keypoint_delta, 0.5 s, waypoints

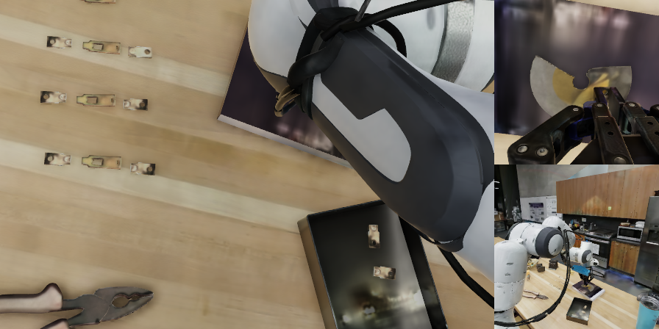R 244 661 324, 1 100 1, -99 1 13, 11. Camera 695, 25 92 29, 96 -26 0

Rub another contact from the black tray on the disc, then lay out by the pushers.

R413480523487499492513499500
